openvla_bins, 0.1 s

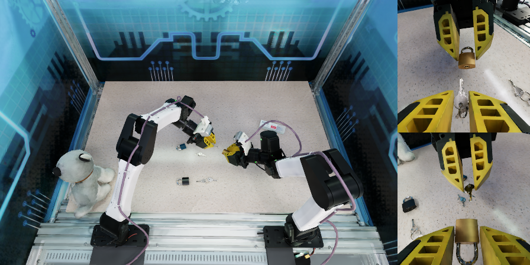R 118 81 971, -83 -7 55, 46 -66 60, 24. L 54 46 988, 80 57 17, -44 76 -48, 14. Camera 938, -1 -55 -83

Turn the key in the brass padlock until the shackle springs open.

128 128 128 134 128 123 48 129 128 128 116 120 129 21
